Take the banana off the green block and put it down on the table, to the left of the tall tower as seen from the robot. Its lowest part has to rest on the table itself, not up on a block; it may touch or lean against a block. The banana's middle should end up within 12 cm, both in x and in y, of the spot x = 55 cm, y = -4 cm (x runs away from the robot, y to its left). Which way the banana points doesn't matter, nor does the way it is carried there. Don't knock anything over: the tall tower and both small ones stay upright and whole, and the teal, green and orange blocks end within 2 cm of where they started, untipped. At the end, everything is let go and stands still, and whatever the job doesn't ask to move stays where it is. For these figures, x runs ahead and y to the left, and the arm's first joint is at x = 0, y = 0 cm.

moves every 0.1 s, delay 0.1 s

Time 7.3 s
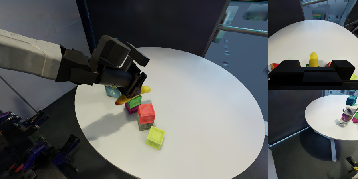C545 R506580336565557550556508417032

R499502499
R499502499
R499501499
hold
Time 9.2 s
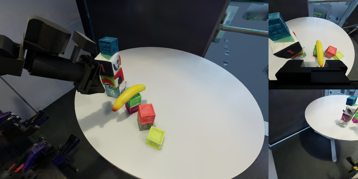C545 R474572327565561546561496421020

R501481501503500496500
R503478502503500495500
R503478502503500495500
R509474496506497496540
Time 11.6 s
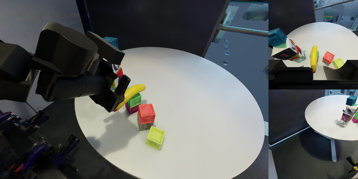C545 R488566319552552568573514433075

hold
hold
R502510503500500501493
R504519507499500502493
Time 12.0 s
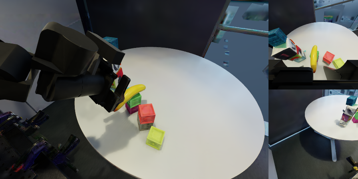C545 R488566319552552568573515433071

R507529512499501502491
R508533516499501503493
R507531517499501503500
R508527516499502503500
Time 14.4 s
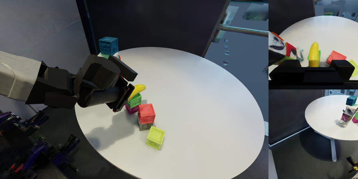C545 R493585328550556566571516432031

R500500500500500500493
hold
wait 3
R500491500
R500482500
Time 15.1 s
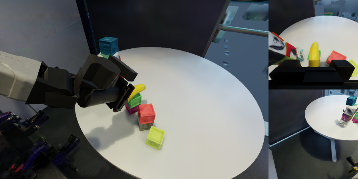C545 R493585328550556566571516432030

R496467497499500499490
R492454495499500497490
R475445488497500493490
R461440482495500488490
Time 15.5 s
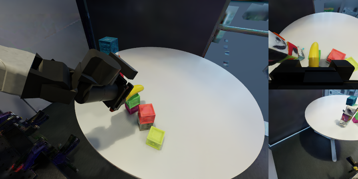C545 R490581326548561564570517431030

R440457476491499489490
R427482472487498492490
R421510477484497496490
R420524482483496498490
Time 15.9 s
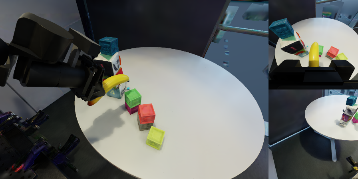C545 R471568321552561560572506431030

R422527496484494498490
R425525507485494497490
R435521524486493495490
R444520536487495494490
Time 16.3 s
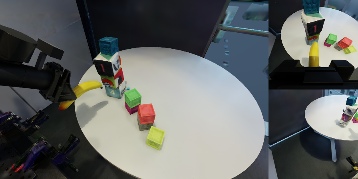C545 R441578327545571555581493442030

R466519548489498492490
R484522557490500492490
R508518563493502490490
R521511568497502488490
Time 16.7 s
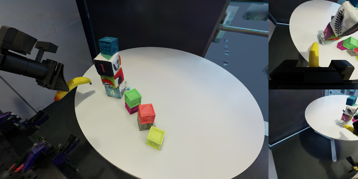C545 R430586344544575550585482451030

R527510563498502488490
R526513557497501489490
R522517545497500491490
R519520538497499492490
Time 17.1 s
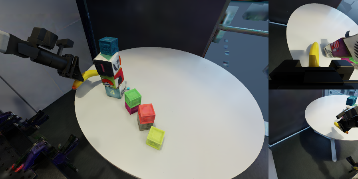C545 R438592367552571547583473451030

R513523524497499494490
R509525515498499495490
R505521506498499496490
R503517502498499497490
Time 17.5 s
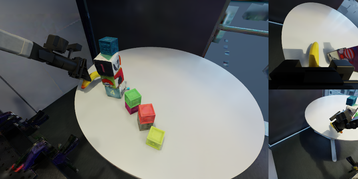C545 R441602375555570546581468451030

R502508501499498498490
R501504500
R500503499
R500503499
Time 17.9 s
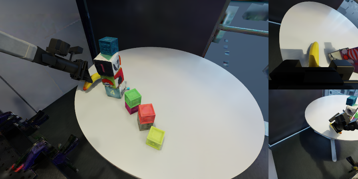C545 R442604376556568546581467451030

R500503499
R500503499
R500502499
R499502499
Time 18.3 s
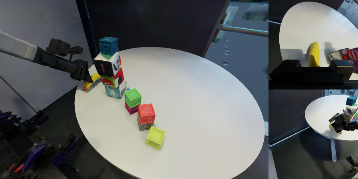C545 R442604376557568546581466452030

R499502499
R499502499
R499502499
R499502499
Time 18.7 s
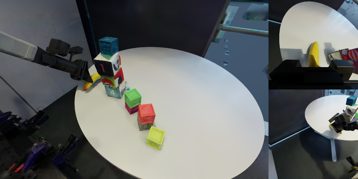C545 R442604376556568546581465453030

R499502499
R499502499
R499502499
R500502498
R500502498
R500502499
R499502499
R499501499
R500501498
R500501499
R500502499
R499501499
hold
R500501499499501500532
R500501499499501500532
R500500499500501500523
R501497500
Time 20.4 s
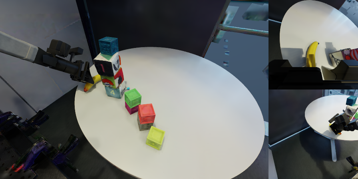C545 R442606376555569546582466454062

R501496500
R501496500
R501496500
R501496500
R497487497
R493478493
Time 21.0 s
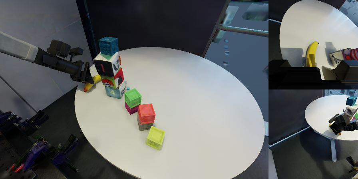C545 R442606376555570546582466454061

R487461489501500499514
R483441491503500498514
R483428495506500497506
R483428496507500497500
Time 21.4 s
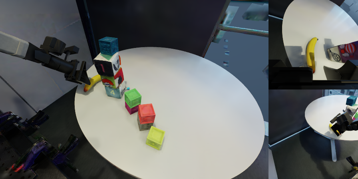C545 R437596370554572543582465455075

R486442494505501497500
R488455493503501498500
R493472496
R497481500503501499500
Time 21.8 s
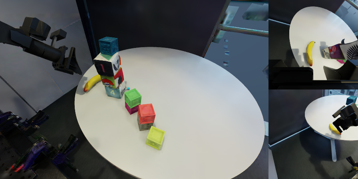C545 R433583368555571544582465454075

R499484502504500498500
R499484502503500498500
R499484502503500498500
R499484502503500498500
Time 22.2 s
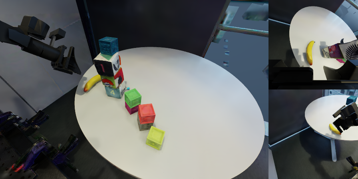C545 R433583367555571544581465454075

R499486502503500499500
R499491502
R499497501
hold
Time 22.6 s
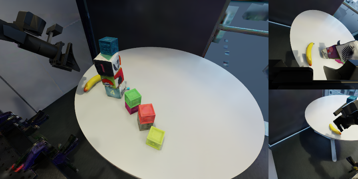C545 R432579368556569546581465453075

hold
hold
hold
hold
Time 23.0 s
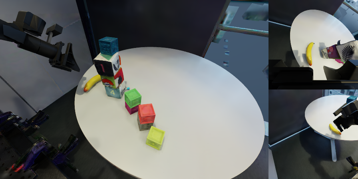C545 R432579368556569546581465453075

hold
hold
hold
hold
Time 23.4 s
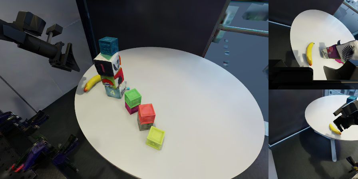C545 R432579368556569546581465453075

hold
hold
hold
hold
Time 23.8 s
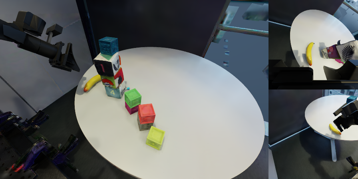C545 R432579368556569546581465453075

done
